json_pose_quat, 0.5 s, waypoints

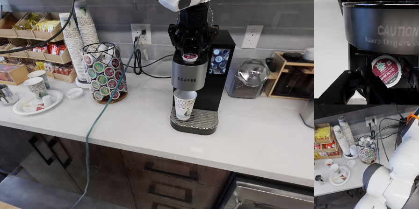R 570 -570 309, 37 2 -93, 3 -100 -1, 49. Camera 56 -606 483, 76 23 -60, 27 -96 -3
{"arm": {"position": [0.570, -0.570, 0.309], "rotation": [0.006, -0.982, -0.013, -0.189], "gripper": 0.049}}

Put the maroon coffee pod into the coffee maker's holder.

{"arm": {"position": [0.570, -0.568, 0.308], "rotation": [0.003, -0.980, -0.024, -0.200], "gripper": 0.039}}
